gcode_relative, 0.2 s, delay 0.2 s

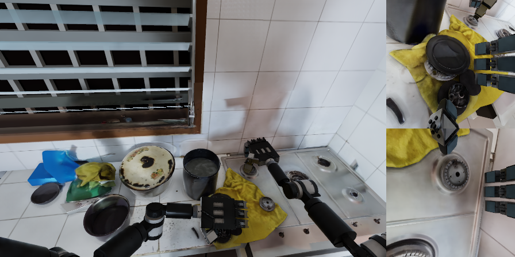R 715 -312 61, -3 -5 -100, -87 49 0, 89, tips -111 -50 140, -141 -151 137, -116 -171 137, -91 -190 129. L 391 -126 55, 35 7 -93, 58 -80 16, 67, tips -109 57 137, -126 134 138, -100 152 137, -75 170 129. Base. Camera 39 2 823, 79 0 -61, 1 -100 1

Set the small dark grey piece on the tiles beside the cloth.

T1 G91 G1 X0.0 Y0.0 Z0.0 A0.0 B0.0 C0.0 S88.5
T2 G91 G1 X1.2 Y0.0 Z-4.6 A0.1 B0.0 C-0.4 S66.0
